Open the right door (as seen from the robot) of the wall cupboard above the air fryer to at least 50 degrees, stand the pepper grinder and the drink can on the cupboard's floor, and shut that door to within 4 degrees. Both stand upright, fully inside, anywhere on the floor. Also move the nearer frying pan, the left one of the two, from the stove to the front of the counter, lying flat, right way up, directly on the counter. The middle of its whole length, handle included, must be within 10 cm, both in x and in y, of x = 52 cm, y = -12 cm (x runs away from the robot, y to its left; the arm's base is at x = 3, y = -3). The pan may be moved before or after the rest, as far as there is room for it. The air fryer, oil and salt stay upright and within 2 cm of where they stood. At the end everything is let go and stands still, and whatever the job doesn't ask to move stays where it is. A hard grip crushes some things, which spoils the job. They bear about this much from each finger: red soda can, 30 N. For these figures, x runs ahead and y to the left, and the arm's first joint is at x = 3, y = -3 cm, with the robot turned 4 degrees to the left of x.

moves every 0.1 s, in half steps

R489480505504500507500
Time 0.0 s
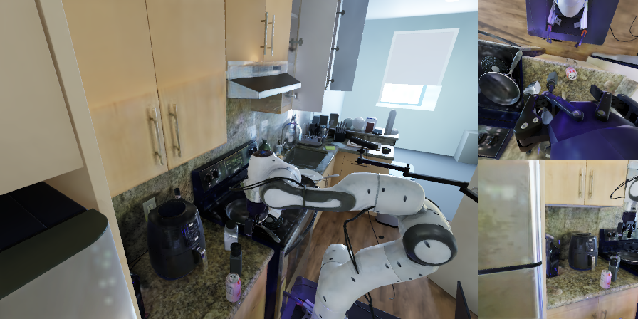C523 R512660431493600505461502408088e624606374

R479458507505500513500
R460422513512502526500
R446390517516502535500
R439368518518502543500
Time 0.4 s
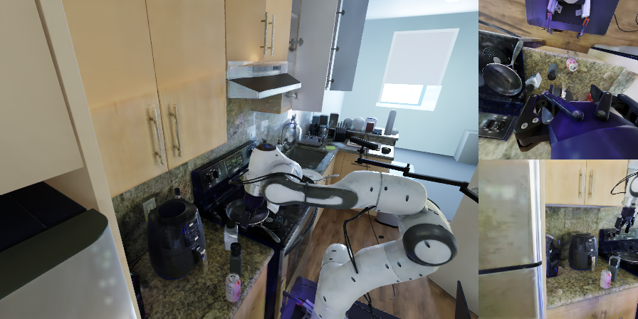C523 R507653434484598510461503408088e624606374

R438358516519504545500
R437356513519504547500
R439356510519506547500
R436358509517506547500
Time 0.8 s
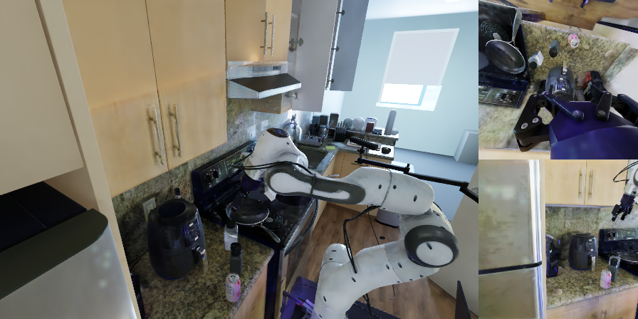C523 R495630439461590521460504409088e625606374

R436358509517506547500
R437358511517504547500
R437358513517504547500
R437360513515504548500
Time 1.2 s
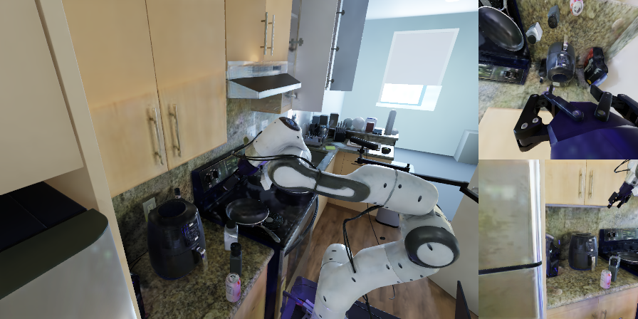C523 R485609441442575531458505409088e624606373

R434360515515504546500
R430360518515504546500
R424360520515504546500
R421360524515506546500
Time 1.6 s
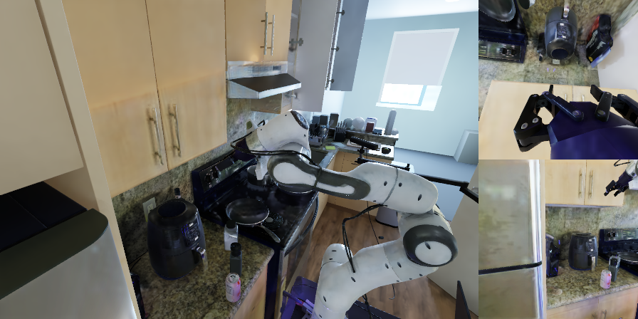C523 R477589443426556538457503410088e623605374

R420360527514506544500
R422364528514506542500
R427368529514506542500
R438390525512506534500
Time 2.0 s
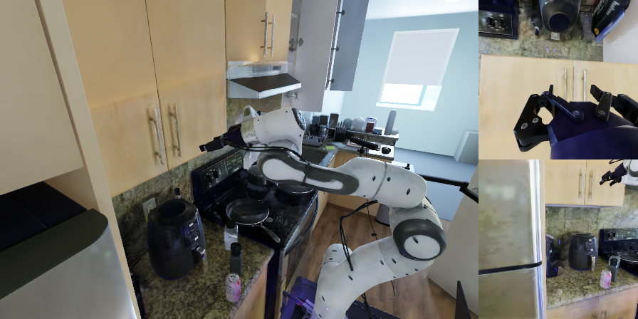C523 R467570446416535542455502411088e616602375

R450412522508504527500
R469444515504504518500
R482464510500504510500
R491478506499504506500
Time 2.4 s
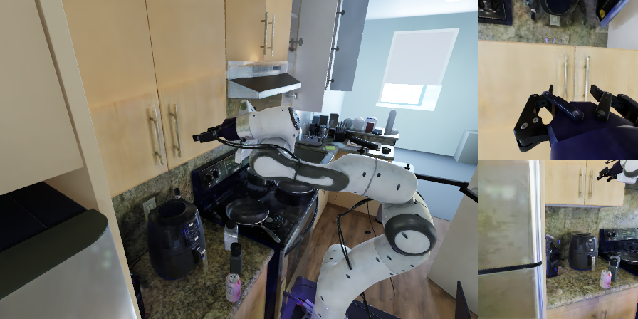C523 R462563448414527544455501411088e612599377

R495482505499504504500
R497486505
R497488505
R495490505
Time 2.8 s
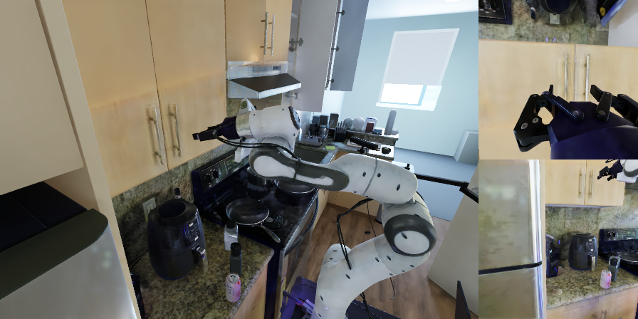C523 R462561448414527544454500411088e611599376

R495494505
R495496503
R497498503
hold
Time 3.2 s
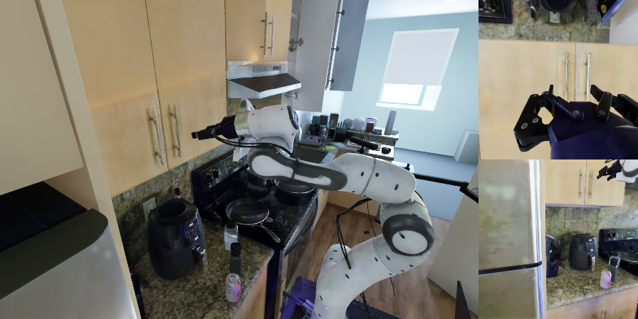C523 R461561449415526545453500411088e610599376

hold
hold
hold
hold
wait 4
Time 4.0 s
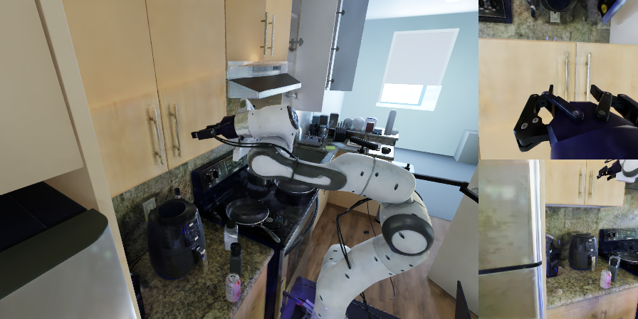C523 R461561449415526545453500412088e610599376

R483508508500500500460
R463514519500500500460
R437522531500500500460
R415526540500498500476
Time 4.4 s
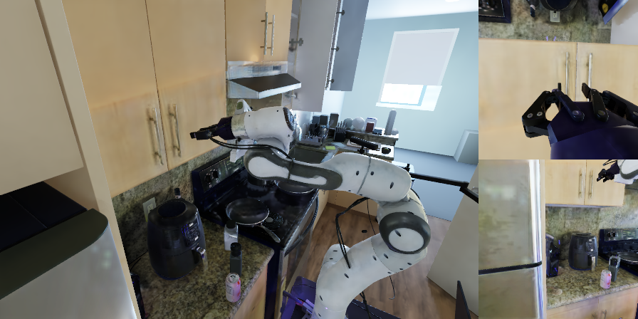C523 R458563451415526545453500411050e607598378

R408526544500500500492
R407522548
R410518547
R421512541
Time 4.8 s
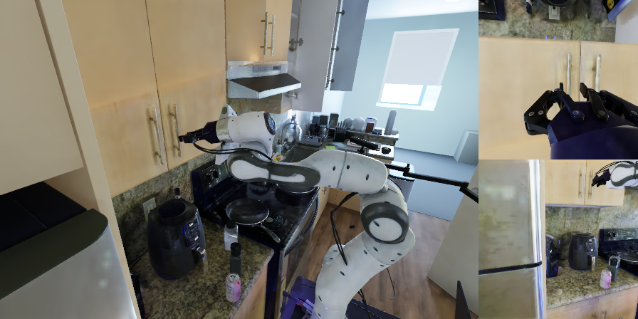C523 R445568457415526545454500411045e597595383

R432508534
R456500523
R476494514
R491492506
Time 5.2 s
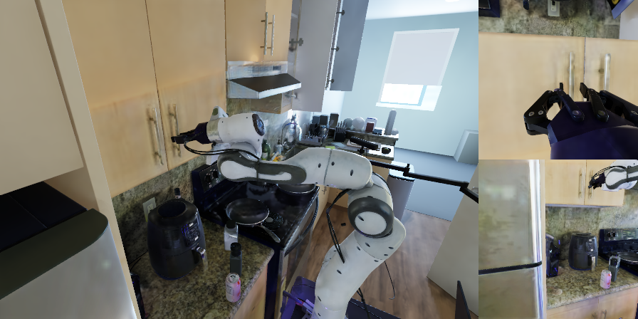C523 R438569460415526545454500411045e591593387

R498492500
R500494500500500500460
R500496500500500500460
R500498500500500500460
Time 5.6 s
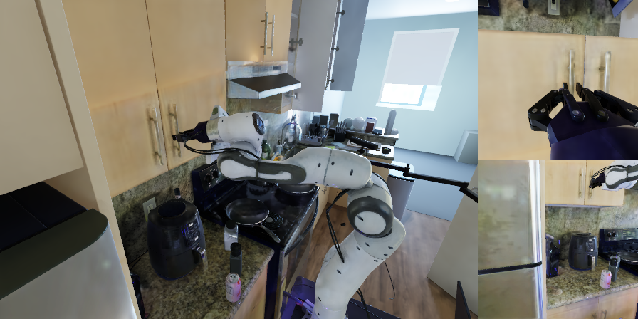C523 R438568460414526545454500411020e591593387

R499500502500500500474
R498502500500500500487
R498502500500500500487
R498502500500500500487
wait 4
R517502492500496500490
R535502482500492500490
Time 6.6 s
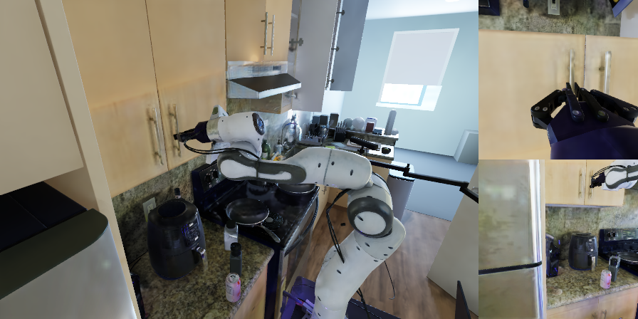C523 R438568460414526545453500411013e591593387

R561502471500488500490
R589502459500484500490
R596502455500482500490
R614502453500482500490
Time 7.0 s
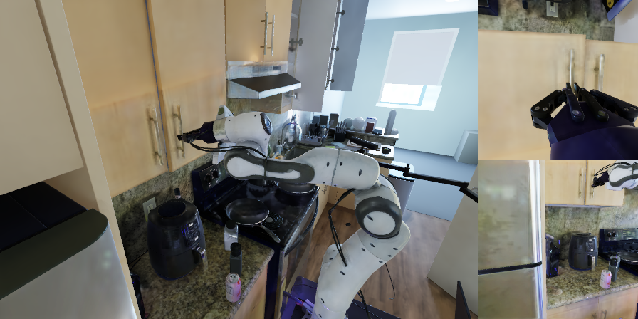C523 R444568457412526541458500409013e598594386

R625502455498480500490
R631502455498480500490
R611502464498482500490
R613502472499482502490
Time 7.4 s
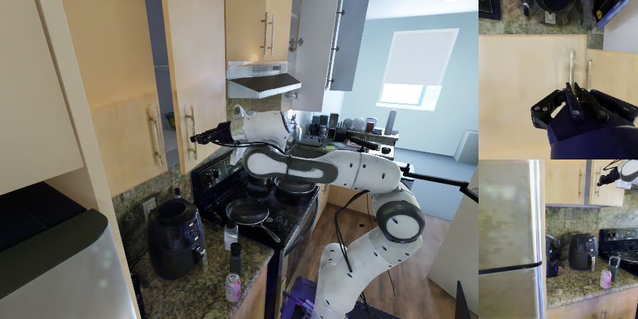C523 R457568453410527535464501407013e611598386

R613500476499480502490
R620500478499478504490
R603500482499482504490
R608500487499482504490
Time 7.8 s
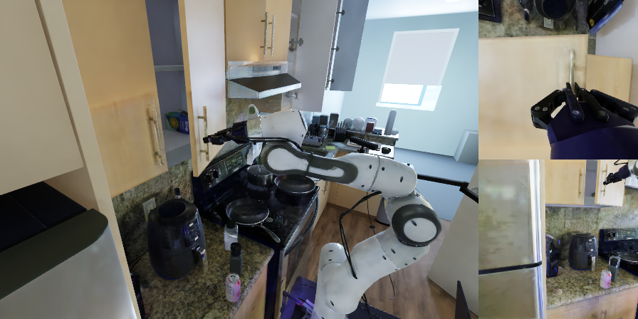C523 R469568450408528529470501405013e622603387

R613500492499480504490
R620500495499478504490
R602500497499480506490
R605500502499480506490
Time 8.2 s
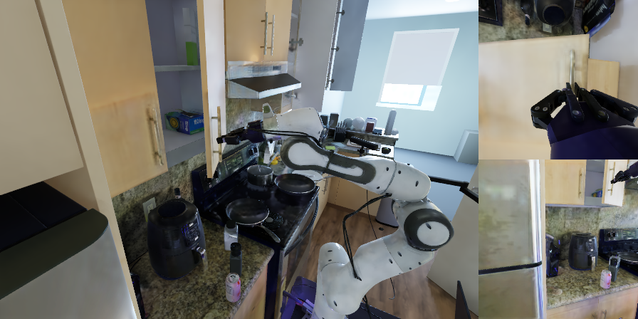C523 R481568449407529523476501403013e632609388

R608500506500480508490
R613500511497478507490
R595500511497482507490
R598500516498480509490
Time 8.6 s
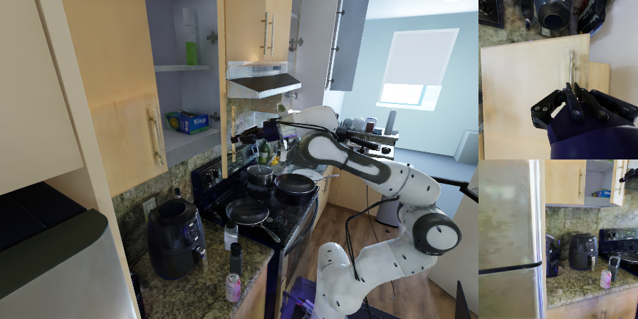C523 R494568450406529517482501402013e641616391

R597500521500480508490
R604500525500478508490
R585500521500480508490
R586500527498480509490
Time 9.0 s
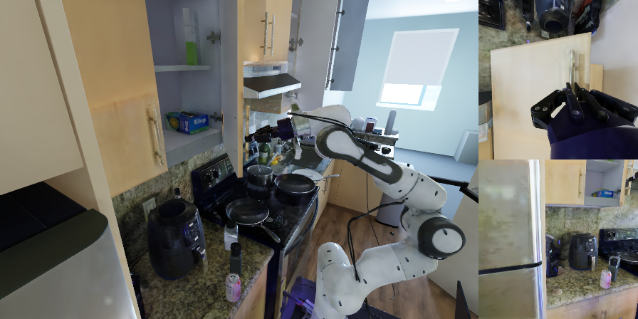C523 R506568452405529511488501401013e647623393

R587500531500478508490
R591500536499476506490
R573500530499478506490
R574500534499478506490
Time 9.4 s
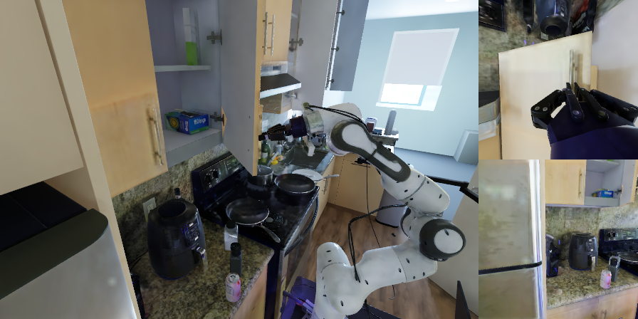C523 R518568457404529505495500400013e651628396

R573500539500478508490
R574500542500476508490
R562500537500478508490
R553500535500480508490
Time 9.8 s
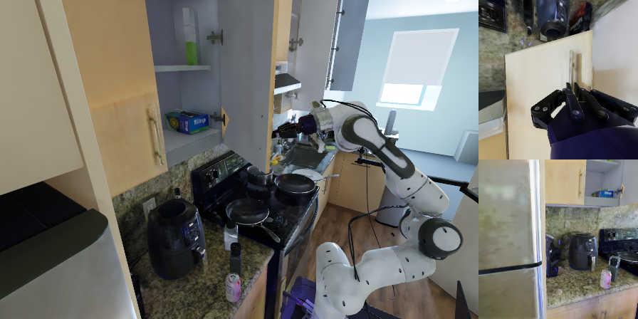C523 R528568462404529500500500400013e653631399

R542500531500480508490
R535500527501482506490
R528500524501482506490
R523500519501484506490
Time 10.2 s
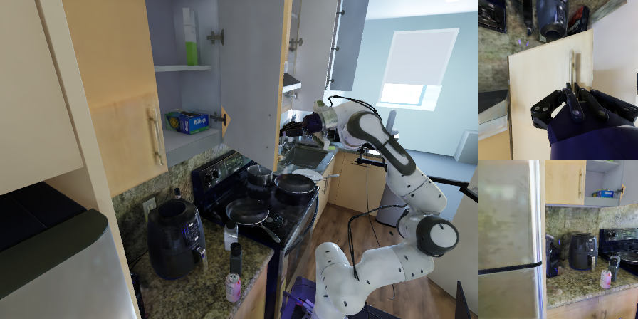C523 R535568466404528495505499400013e654633402

R518500516501486506490
R513500513501486506490
R511500512502486508490
R511500512502486508490
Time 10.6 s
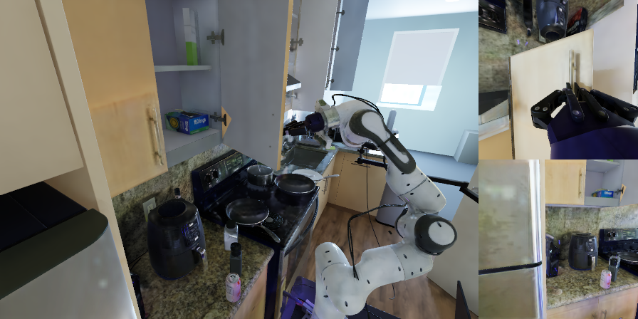C523 R538568469404528493507499400013e654633404

R511500512502486508490
R508500508502488508490
R503500505502488508490
R500500500501490506490
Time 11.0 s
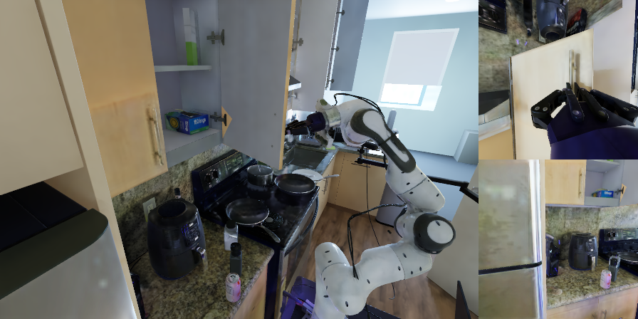C523 R540568470404528492508499400013e654634405

R498500499501490506490
R495500497501490506490
R495500497501490506490
R495500497501490506490
R495500497501490506490
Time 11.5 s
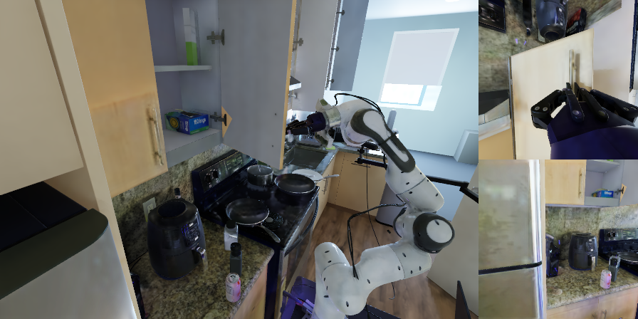C523 R540568471404527490510499401013e654634406

R493500496501492506490
R493500496503494503490
R493500496
R493500496
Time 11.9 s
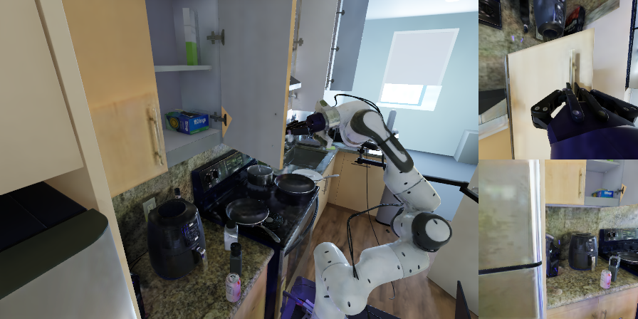C523 R540568470404525487513499401013e655636409

R493500496
R493500497
R495500497
R495500497
R495500497500502500523
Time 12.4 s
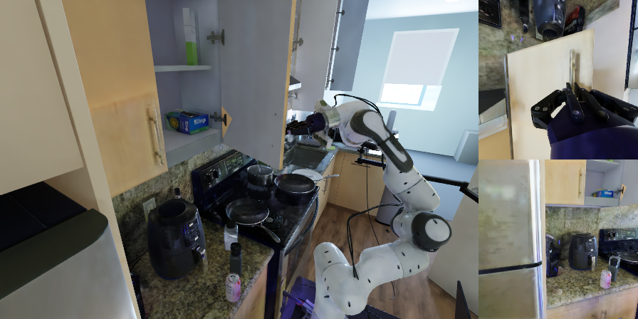C523 R540568470404525487513500401013e655636409

R495500497500502500523
R495500497500502500523
R497504497500502498512
R499506496
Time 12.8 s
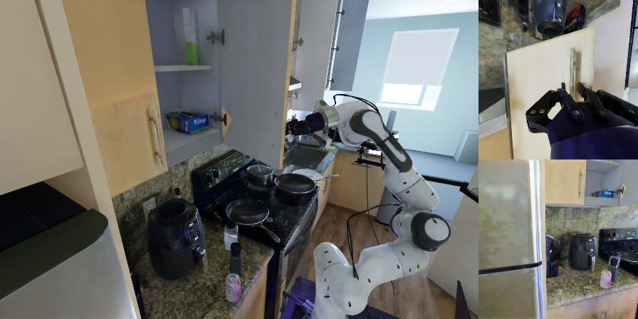C523 R539567470404525487514500401036e654636410

R501506496
R501506498
R501506498
R501506498
R502504500
hold
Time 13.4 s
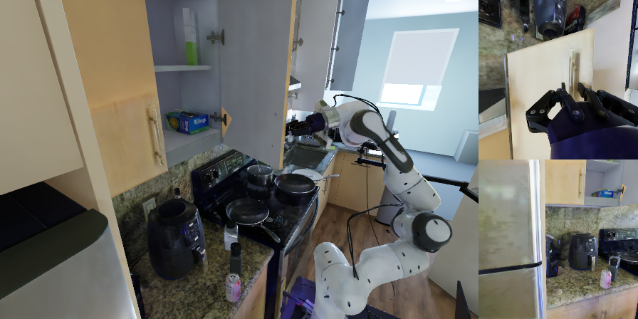C523 R539568470404526488513500401036e655636408

R521498510
R539492518
R558514521500506498500
R575536524499514496500
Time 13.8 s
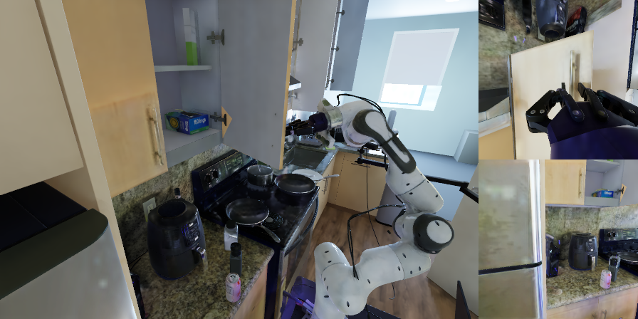C523 R543568472404526491510500400036e655636406

R562538519499512496500
R550560503499516494500
R533580490499520494500
R523598484499524494500
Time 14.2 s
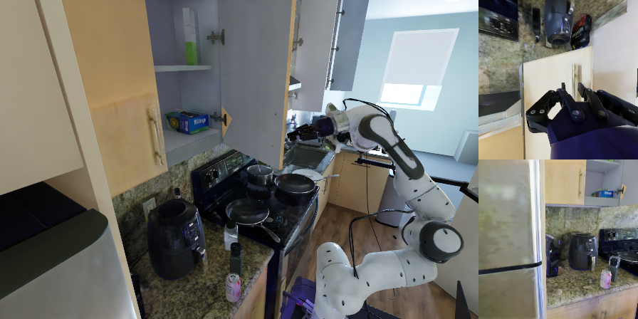C523 R550576474405530500499499400036e657638397

R519604477499528494500
R518606471499530496500
R516592470500528498500
R512584471500528500500e504558392
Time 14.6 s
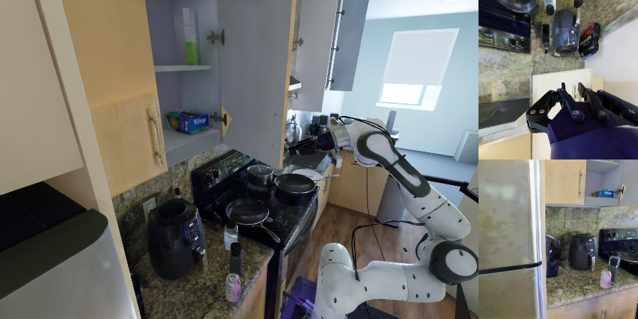C523 R552591473407535515484500401036e659644381

R508580472498526500500e494552393
R502574473498526500500
R498566472498526500500
R488558468498526500500
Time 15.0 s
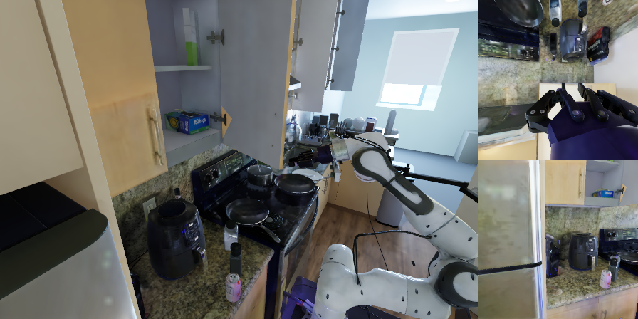C523 R552603471412538528470500405036e656647366

R484550465499526502500e470536404
R477546462499526502500e461534404
R474544461499528502500
R466536459499528504540
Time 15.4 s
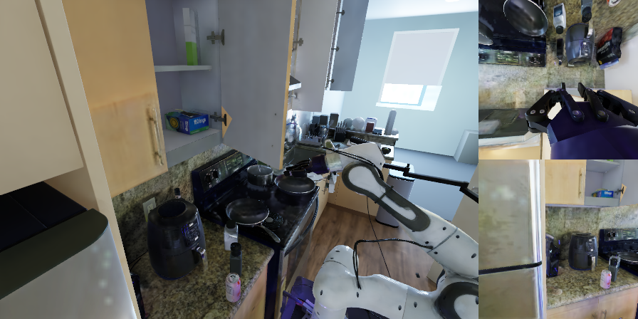C523 R548611468418542540456501410037e650649353

R461528456497526505540
R457520455497524507540
R454514453498522509537e454528433
R455506455500520508524e455524439
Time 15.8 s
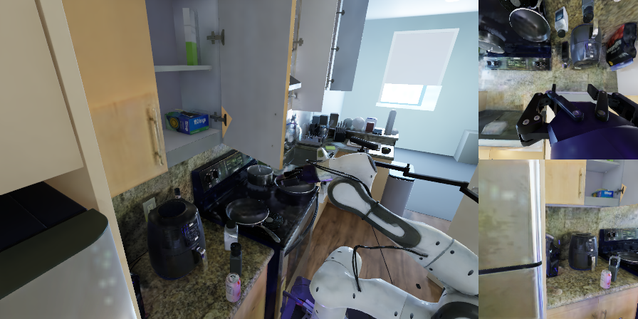C523 R540617464425543551444501417083e643650343

R455504457500520508511
R458498459500520508500
R458494459500518508500
R457490457500516508500
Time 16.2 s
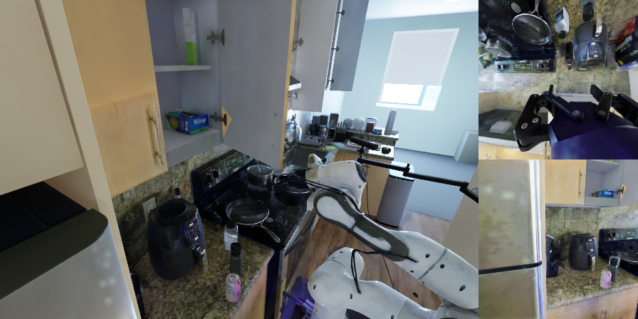C523 R533620460433544559435502424088e635649336

R457490457500514508500
R458488459500514508500
R458488459500514508500
R456486461500516508500
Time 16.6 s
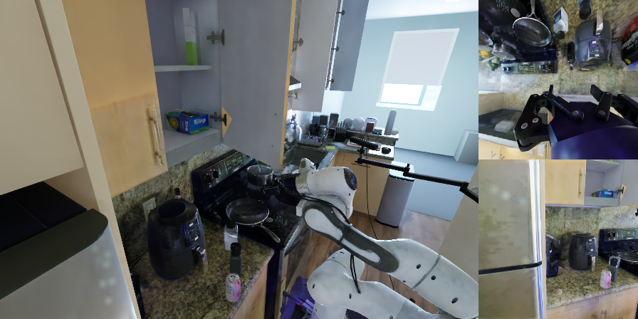C523 R526622456438545564428502430088e631649332

R456486461500516508500
R455486463500516508500
R453486464500516508500
R443488460499518506500
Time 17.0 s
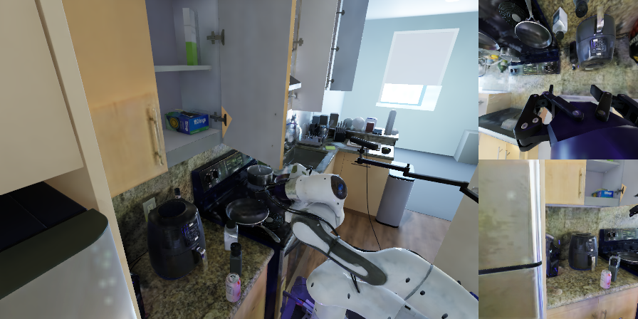C523 R519624452445545570422502438088e625650328

R432490456497522507500
R420492449497524505500
R411492445497528505500
R426488454497520503500
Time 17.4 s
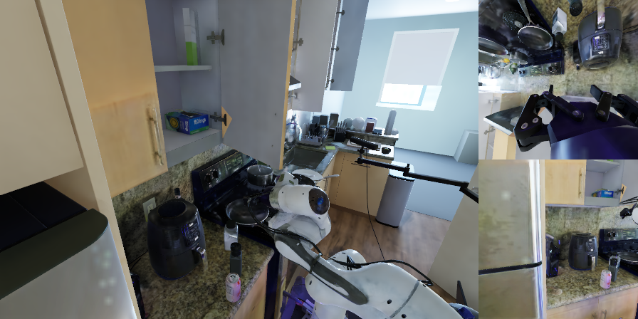C523 R510627448456543578413502450088e616652322

R425496450495520503500
R423504444493520504500
R415514434491522504500e448488487
R429506441493514504500e468484495
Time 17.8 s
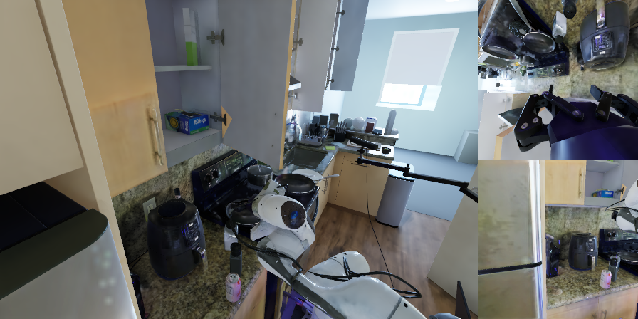C523 R502631443467544584407502463088e606653318

R434514437493516504500
R440522436492518502500
R436534429492522502500
R447518438496516501500e484486500
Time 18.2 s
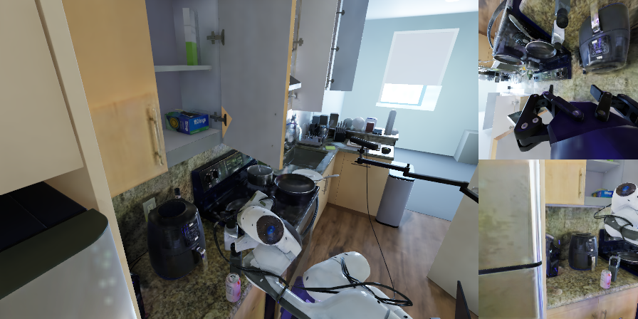C523 R495638437477545586404501473088e600655317

R453524439497516503500e490488502
R461534437497516503500
R463548429494516501500
R467532436496512501500
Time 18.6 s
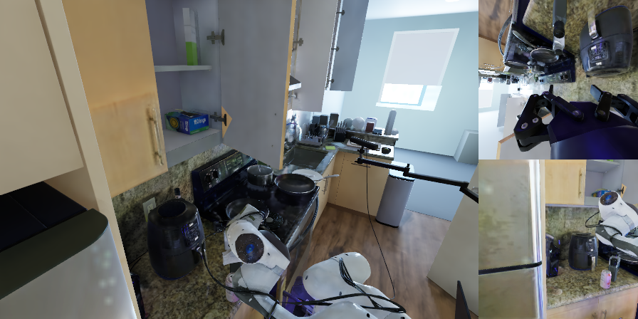C523 R492645433485546587402501482088e597656316

R473534436498510500500e514484507
R479540435499512502500e518484508
R484554430497514503500
R483542434497508503500
